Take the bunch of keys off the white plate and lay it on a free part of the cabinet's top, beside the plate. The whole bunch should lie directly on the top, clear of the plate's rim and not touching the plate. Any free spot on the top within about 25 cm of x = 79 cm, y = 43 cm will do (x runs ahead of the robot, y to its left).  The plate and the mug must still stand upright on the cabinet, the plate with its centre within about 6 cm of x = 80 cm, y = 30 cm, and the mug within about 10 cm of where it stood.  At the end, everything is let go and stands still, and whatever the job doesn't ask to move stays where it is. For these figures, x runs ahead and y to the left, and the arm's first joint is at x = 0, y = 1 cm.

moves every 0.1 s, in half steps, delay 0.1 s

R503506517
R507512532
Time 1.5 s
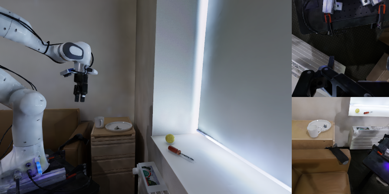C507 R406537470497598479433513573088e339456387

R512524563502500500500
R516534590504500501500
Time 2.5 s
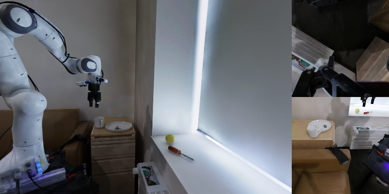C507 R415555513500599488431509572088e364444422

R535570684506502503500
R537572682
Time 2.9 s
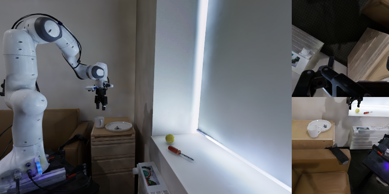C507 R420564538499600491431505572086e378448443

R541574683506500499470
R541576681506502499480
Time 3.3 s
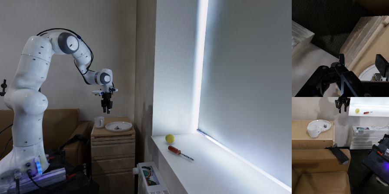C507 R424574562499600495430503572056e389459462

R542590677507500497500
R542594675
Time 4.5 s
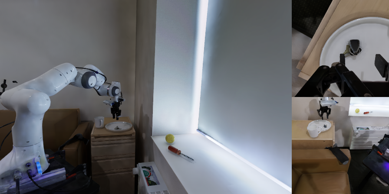C507 R433598604498600501430498572056e398501492

R508502501
R507502497
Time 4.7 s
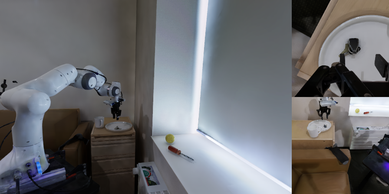C507 R433598604498600501430498572056e398502493

R505502497
hold
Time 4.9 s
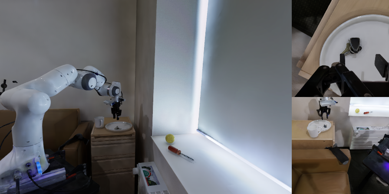C507 R434598604499600500430500571056e398503493

hold
hold
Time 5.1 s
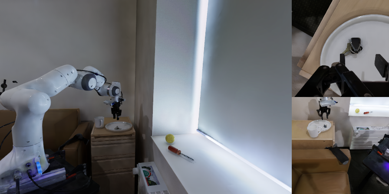C507 R434598604500600499430501571056e398504493

hold
hold
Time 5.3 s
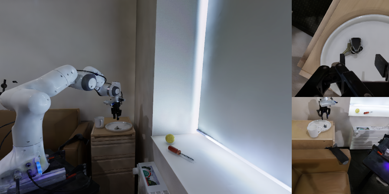C507 R434598604500600499430501572056e398504493

hold
R496514497
R494530497502500500500
R490558496502498500500
R488582498
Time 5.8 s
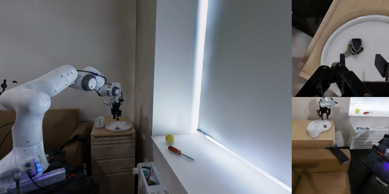C507 R433601603500600498430501572056e398505493

R488596500504496499500
R492602501
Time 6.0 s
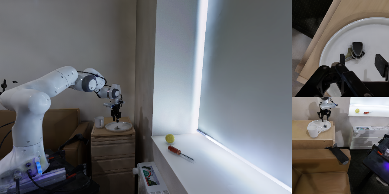C507 R432607603499600498430501571056e398507494

R495588503
R497570504
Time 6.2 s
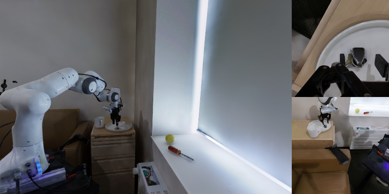C507 R432615602500600498429501571056e398511495

R501548506
R502530511
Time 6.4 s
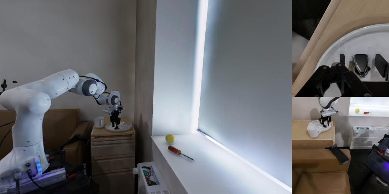C507 R431620602499600498429501571056e398513495

R504518513
R504512513
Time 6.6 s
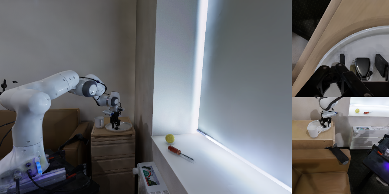C507 R431622602499600498429501571056e398514495

R504506513
R504504513
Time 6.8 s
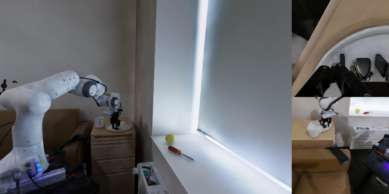C507 R431622602499600498429501571056e398515495

R502504512
R502504511
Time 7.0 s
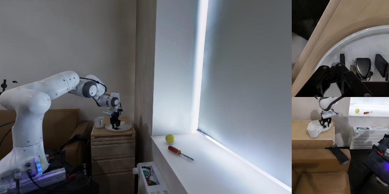C507 R431622602500600498429501571056e398515495

R502504511504498499460
R503504509504498499460
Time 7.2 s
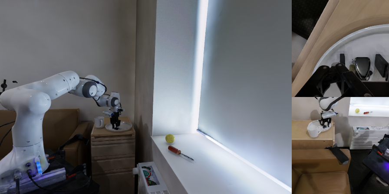C507 R432622603500600499429501571054e398515496

R501502504502498500460
R502506500500498500460
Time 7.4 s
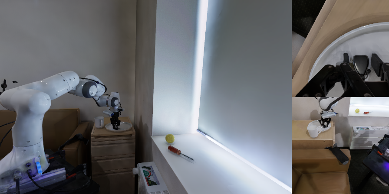C507 R431622604500600500429500571034e398515496

R503508496500498500466
R501506494500498500470
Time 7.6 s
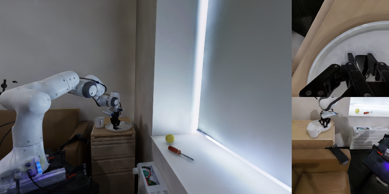C507 R432622604500600500429500571030e397515496

R501506494500498500470
R501506494498498502470
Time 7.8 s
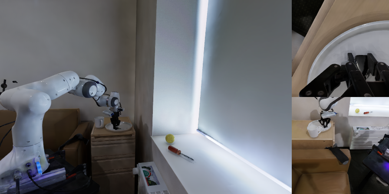C507 R432622604501600500429500570029e398515496

R499506494
R499506494
R499506494
R499506494
R499496494
R499484494
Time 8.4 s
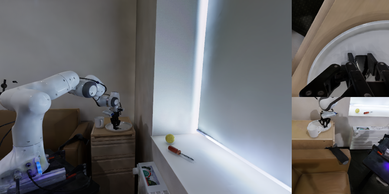C507 R432622604501600500429500570029e398515496

R499462494
R499440494
R499418494
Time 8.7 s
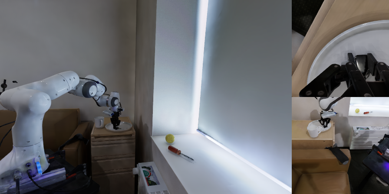C507 R432620604501600501429500570028e397514496

R498404489498500502472
R496406487498500502478
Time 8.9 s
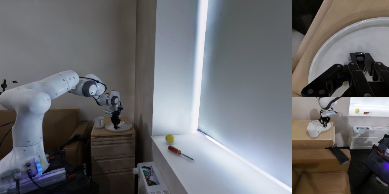C507 R433616605501600501429500570013e397512495

R493418483495500503487
R489438478495500503493
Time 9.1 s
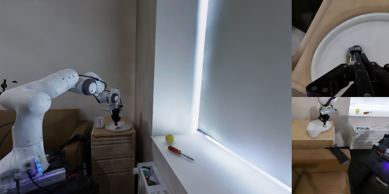C507 R433611606502600502429500570000e397510495

R487454478495500505500
R487468478495500505500
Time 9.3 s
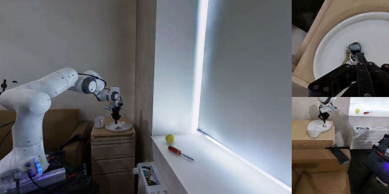C507 R433608606502600502429500570000e397508495

R487474478495500505500
R487476480495500505500
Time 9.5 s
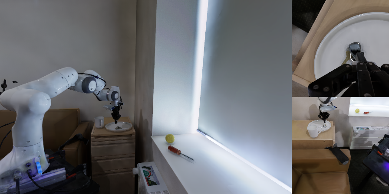C507 R433608606502600502429500570000e397508494

R487474482495500505500
R487474482495500505500
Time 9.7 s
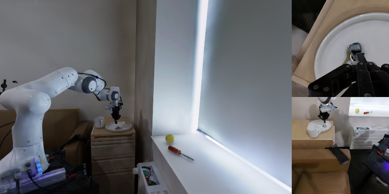C507 R433608605502600501429501570000e397507494

R488474486
R490480488
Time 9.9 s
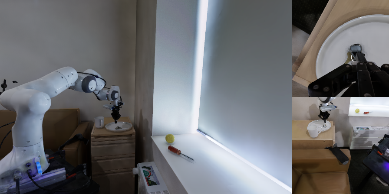C507 R433606604502600500429501570000e397506494

R491490492
R494500497
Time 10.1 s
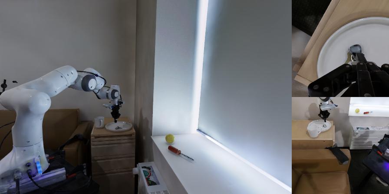C507 R432604603501600499429501570000e397504493

R496506499
R500508502
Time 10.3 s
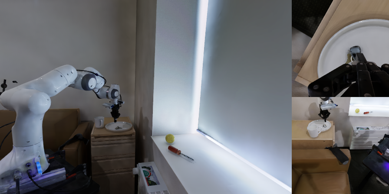C507 R432604603500600499429501570000e397504493

R501504504
R503502507
